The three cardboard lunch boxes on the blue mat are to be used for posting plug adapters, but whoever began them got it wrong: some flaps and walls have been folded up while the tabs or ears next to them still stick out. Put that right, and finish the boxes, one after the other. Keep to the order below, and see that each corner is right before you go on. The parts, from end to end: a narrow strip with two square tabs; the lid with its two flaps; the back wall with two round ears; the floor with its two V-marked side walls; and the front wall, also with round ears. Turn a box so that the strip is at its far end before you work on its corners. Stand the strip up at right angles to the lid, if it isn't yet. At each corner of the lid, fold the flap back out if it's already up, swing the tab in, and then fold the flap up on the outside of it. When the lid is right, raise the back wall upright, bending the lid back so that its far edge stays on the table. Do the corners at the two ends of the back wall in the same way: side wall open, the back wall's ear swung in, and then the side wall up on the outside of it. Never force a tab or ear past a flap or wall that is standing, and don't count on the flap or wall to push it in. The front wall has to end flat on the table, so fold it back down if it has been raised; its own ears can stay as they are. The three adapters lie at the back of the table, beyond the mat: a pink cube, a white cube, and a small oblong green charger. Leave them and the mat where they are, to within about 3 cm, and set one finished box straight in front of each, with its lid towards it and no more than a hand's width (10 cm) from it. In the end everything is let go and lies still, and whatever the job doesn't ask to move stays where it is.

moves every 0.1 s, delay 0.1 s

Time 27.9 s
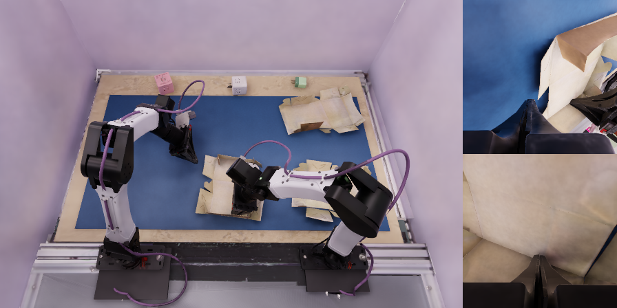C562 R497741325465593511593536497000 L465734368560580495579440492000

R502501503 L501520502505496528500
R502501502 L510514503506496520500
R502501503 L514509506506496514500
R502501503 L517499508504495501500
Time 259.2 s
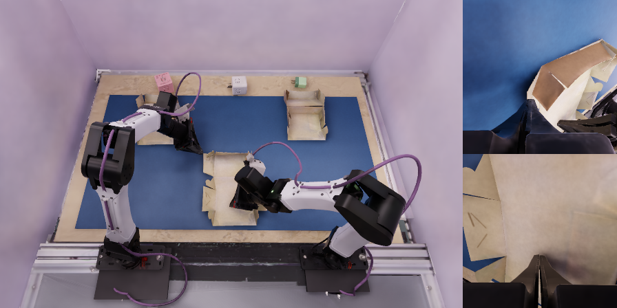C562 R496740332455581537588548501000 L470733377561579510579439502000

R506505498 L521504494499498507500
R506505498 L515501500500496504500
R506505497 L512499504501495502500
R506505497498501498500 L511498506502496501500
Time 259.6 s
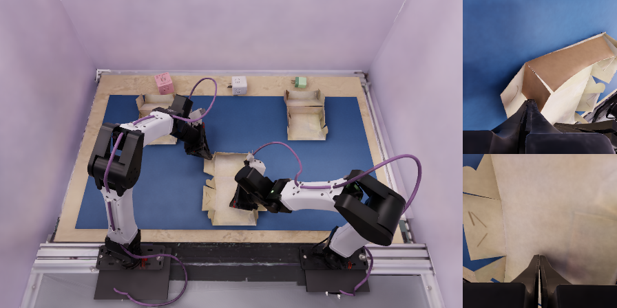C562 R496740333455581537587548501000 L478735373557582506582442500000

R506505497 L511497506502497501500
R506505497 L507498505502497501500
R506505497 L504498506502497501500
R506505497499500497500 L483496499498501498500
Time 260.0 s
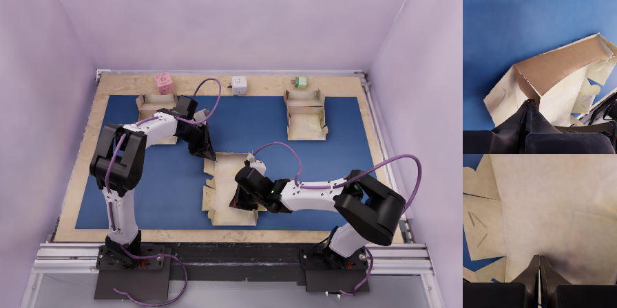C562 R496740333455581537587549500000 L481734372558581506582442501000

R505505497499500497500 L466494491494506495500
R506505497499500497500 L453495489493506495500
R506505498499500497500 L444496492493503497500
R506505498499500497500 L461497493496502498500
